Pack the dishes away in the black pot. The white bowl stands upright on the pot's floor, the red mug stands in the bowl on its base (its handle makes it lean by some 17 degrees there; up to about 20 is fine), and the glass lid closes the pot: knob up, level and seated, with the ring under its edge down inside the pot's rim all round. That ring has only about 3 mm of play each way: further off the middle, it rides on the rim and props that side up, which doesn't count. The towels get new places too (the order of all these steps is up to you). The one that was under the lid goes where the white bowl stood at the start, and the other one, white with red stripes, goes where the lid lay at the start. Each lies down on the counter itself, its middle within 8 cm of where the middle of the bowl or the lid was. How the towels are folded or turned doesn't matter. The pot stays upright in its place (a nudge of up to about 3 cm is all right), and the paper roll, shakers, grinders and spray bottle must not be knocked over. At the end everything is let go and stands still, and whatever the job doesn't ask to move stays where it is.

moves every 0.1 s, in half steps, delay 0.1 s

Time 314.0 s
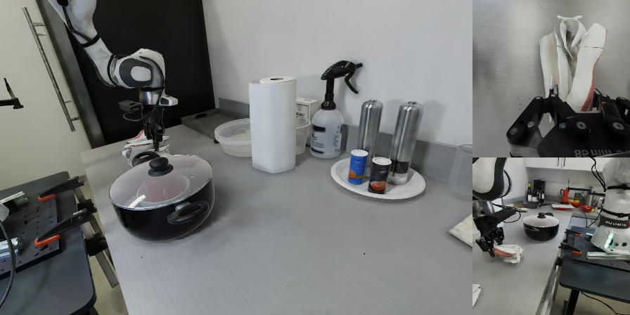C526 R410583458481597486437499578053e380434397

R493512499
R495508498
R499504498
hold
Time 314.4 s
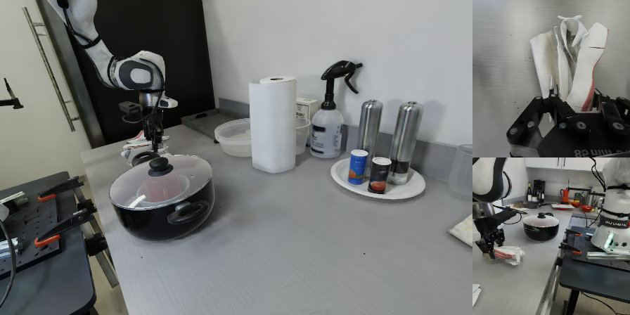C526 R408585458480597486439499579053e380434398

R504500498
R504498498
hold
hold
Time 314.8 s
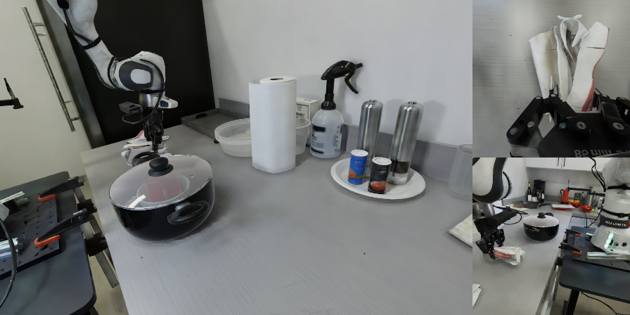C526 R409585458480597486439499579053e380434398

hold
hold
hold
hold
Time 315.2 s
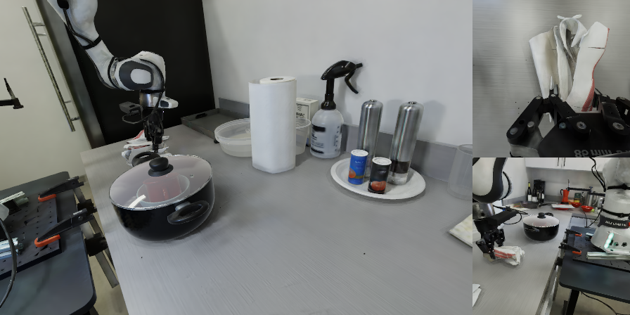C526 R409585458480597486439499579053e380434398

hold
hold
hold
hold
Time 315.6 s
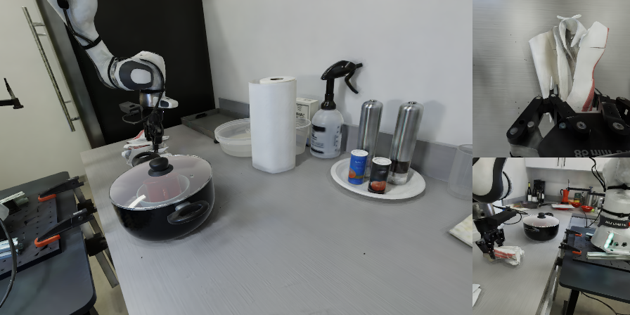C526 R409585458480597486439499579052e380434398

hold
hold
hold
hold
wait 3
